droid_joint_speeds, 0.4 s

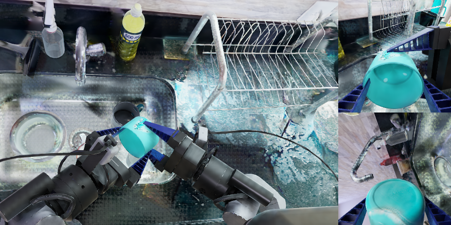R joints -7 -34 40 -121 -36 11 2, 351 57 275, 65 75 -13, -29 8 -96, 83. L joints 17 24 -1 -134 75 47 135, 332 78 283, 62 -75 -23, -74 -66 13, 83. Camera 147 191 1031, 31 -24 -92, -7 -97 23

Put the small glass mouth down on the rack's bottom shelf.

[0.00, 0.00, 0.00, 0.00, 0.00, -0.01, 0.00, 0.31, 0.18, 0.17, 0.14, -0.08, 0.29, -0.04, 0.12, 0.01]
